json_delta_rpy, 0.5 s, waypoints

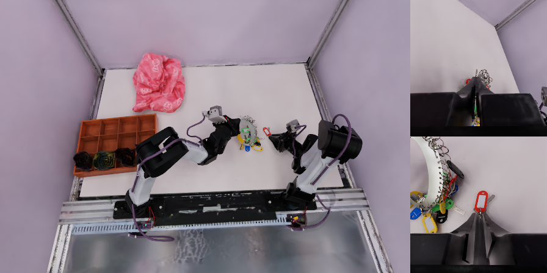R 297 -283 18, 82 53 -22, 52 -85 -10, 15. L 339 -113 107, 90 -42 -12, -23 -68 70, 2. Camera -177 47 947, 47 -2 -89, -5 -100 0

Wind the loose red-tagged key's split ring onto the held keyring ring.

{"right": {"position": {"x": -0.5, "y": 0.0, "z": -0.9}, "rotation": {"roll": 0.2, "pitch": 0.5, "yaw": -0.1}, "grip": 0.00}, "left": {"position": {"x": 0.0, "y": 0.0, "z": 0.1}, "rotation": {"roll": -0.1, "pitch": 0.0, "yaw": 0.0}, "grip": 0.00}}
